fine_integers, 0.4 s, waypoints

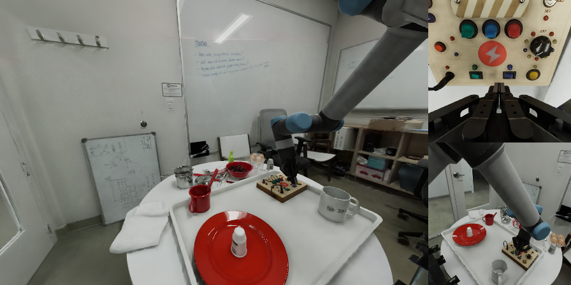R 558 -159 74, -37 -1 -93, 2 -100 0, 1. Camera 225 436 416, 85 -46 -25, -48 -88 -3
55810,-15914,7355,30801,306,-5964,134

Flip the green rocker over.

55783,-15135,7339,30807,296,-5963,0
